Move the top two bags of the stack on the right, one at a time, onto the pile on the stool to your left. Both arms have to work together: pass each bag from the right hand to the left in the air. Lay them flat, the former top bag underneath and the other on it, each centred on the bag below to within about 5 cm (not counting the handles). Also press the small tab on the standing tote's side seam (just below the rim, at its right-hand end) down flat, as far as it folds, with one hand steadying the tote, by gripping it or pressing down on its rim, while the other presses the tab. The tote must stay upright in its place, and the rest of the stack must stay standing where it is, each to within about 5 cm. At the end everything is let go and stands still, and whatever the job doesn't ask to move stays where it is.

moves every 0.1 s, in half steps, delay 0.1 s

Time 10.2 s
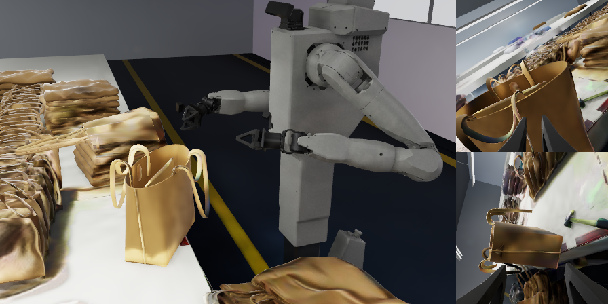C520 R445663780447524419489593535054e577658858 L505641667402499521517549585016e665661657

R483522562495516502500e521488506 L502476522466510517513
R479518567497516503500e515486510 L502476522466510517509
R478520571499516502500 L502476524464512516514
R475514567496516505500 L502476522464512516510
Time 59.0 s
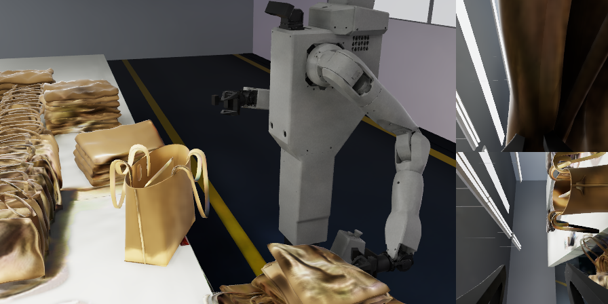C520 R490635749454497411499600497054e614659836 L595735603408497462500600492010e668662699

L500500500
L501506503
L501506503
L501506503501500498491
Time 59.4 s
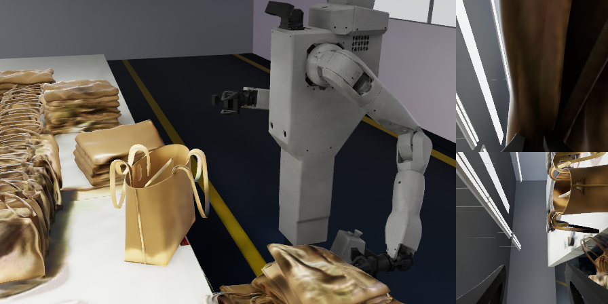C520 R490635749454497411499600497054e614659836 L595735603408497462500600493010e669661698

L501506503
L501506503
L501508503499500497514
L502508501499500497508e484512515
L507508503502500494518e485508522
L512508507505500493511
L526516521508500486507
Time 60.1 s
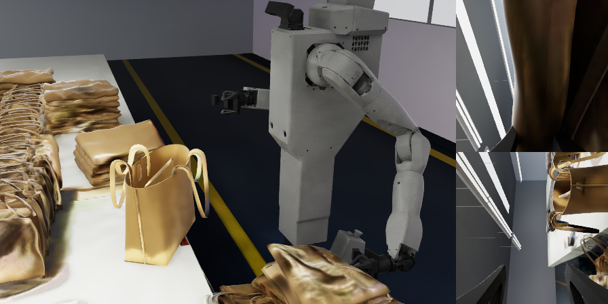C520 R490635749454497411499600497054e614659836 L595733601408497462500600490025e668662699

L538516523510502478500
L548506525509502476500e519470541
L551496523509500476500e516470549
L540472524509498482500
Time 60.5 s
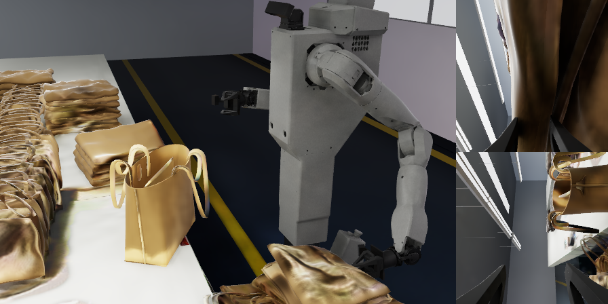C520 R490635749454497411499600497054e614659836 L602733604408509463512599494028e671657704

L531454526507502488500
L526434516504502491500
L524430511503500493500e506468553
L515446512e491486552
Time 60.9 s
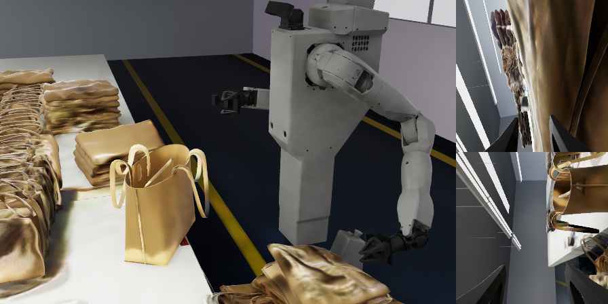C520 R490635749454497411499600497054e614659836 L607722607408516464518598497028e675650712

L508468512
L498500516506500496500
L504508508504500495500
L505510504502500494500
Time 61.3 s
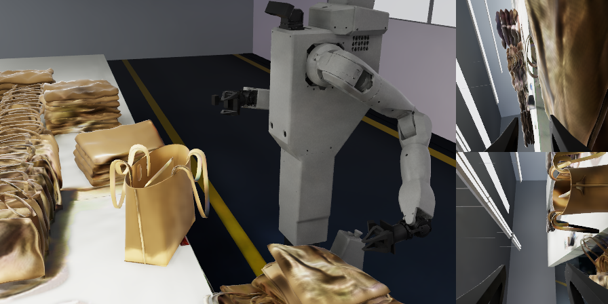C520 R490635749454497411499600497054e614659836 L608714608408515463517599497028e674648718

L505510504502500494500
L503510503502500494500
L504510501504500495500
L501506503
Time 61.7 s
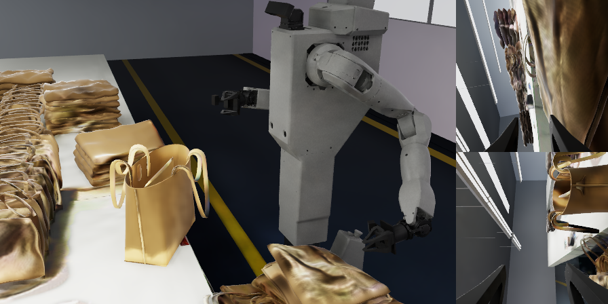C520 R490635749454497411499600497054e614659836 L608715608408516463518598498028e674648719

L502504501
hold
hold
hold
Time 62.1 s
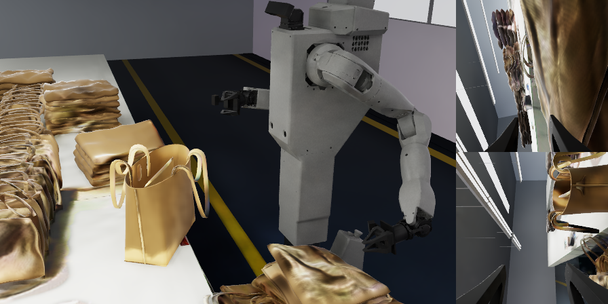C520 R490635749454497411499600497054e614659836 L608715608409517463519598498028e674648719

hold
hold
hold
hold
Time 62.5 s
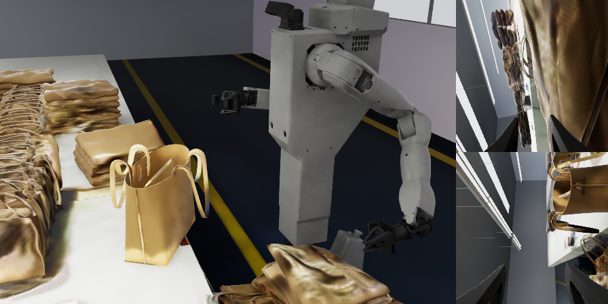C520 R490635749454497411499600497054e614659836 L608715608409517463519598499028e674648719

hold
hold
hold
hold
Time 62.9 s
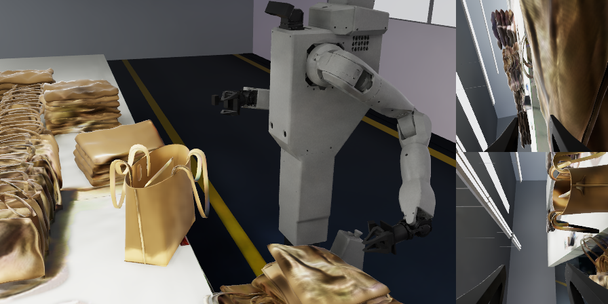C520 R490635749454497411499600497054e614659836 L608715608409517463519598499028e674648719

hold
hold
hold
hold
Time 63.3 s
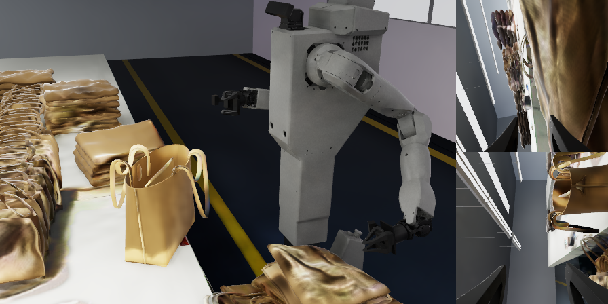C520 R490635749454497411499600497054e614659836 L608715608409517463519598499028e674648719

done
